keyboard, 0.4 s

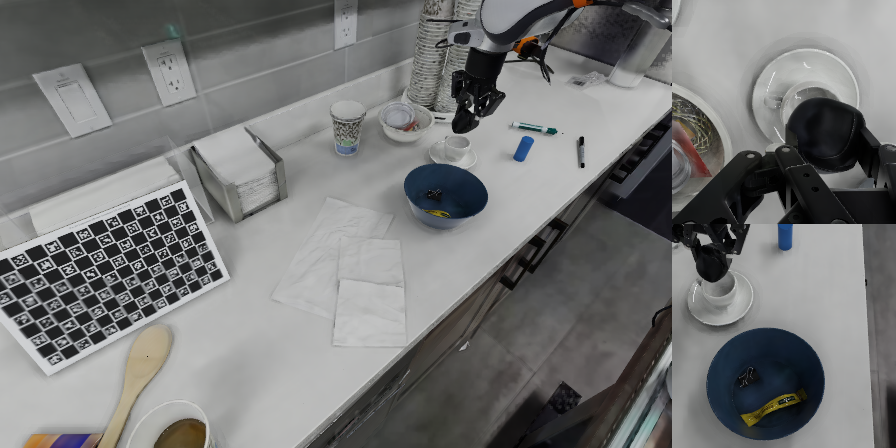R 319 456 756, 0 100 0, 49 0 -87, 45. Camera 576, 1 74 67, 100 -1 0

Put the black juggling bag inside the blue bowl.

> x40
